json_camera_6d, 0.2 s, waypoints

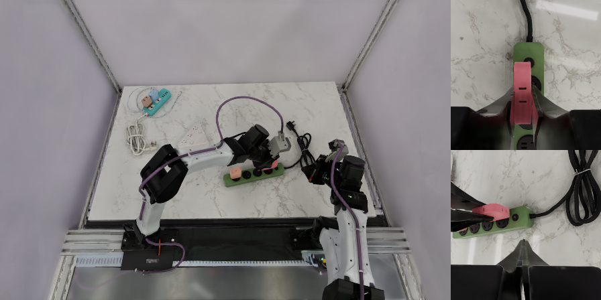R 289 65 896, -32 -45 83, 90 12 42, 0. L 171 50 972, 74 19 65, 22 84 -50, 16. Camera 949, -3 -50 -86
{"right": {"position": [0.289, 0.065, 0.896], "rotation": [0.287, -0.884, -0.369, 0.901, 0.119, 0.416], "gripper": 0.000}, "left": {"position": [0.171, 0.050, 0.972], "rotation": [0.639, -0.510, -0.576, 0.223, 0.839, -0.496], "gripper": 0.016}}

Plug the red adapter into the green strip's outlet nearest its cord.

{"right": {"position": [0.290, 0.066, 0.896], "rotation": [0.285, -0.882, -0.376, 0.903, 0.116, 0.414], "gripper": 0.000}, "left": {"position": [0.161, 0.071, 0.994], "rotation": [0.678, -0.515, -0.524, 0.222, 0.824, -0.522], "gripper": 0.000}}
